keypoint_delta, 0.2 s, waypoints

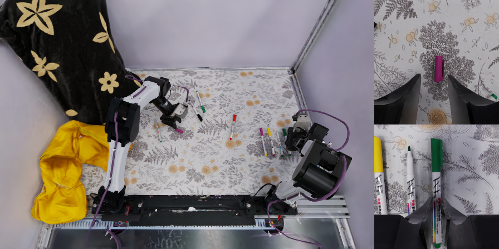R 452 950 451, 0 73 68, 100 0 0, 9. L -59 919 534, 62 71 -34, -48 0 -88, 33. Camera 972, -1 87 50, 100 2 0

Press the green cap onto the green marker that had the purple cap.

R499499500509499500490499500 L500500500498500496502500504
